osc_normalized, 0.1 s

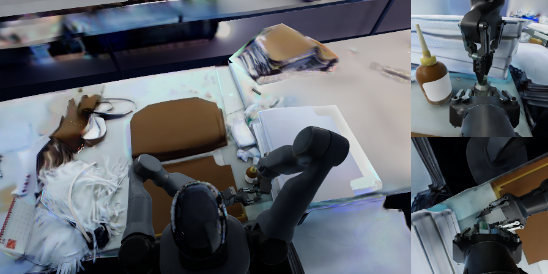R 293 -304 90, 0 0 -100, 34 94 0, 21. L 295 -310 48, 15 -87 -46, -99 -17 0, 37. Camera -139 -14 1284, 56 -4 -83, -10 -99 -3

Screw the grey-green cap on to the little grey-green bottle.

[-0.003, 0.002, 0.000, 0.002, 0.000, -0.296, 0.64, -0.002, -0.003, 0.002, 0.000, 0.000, 0.000, 1.00]
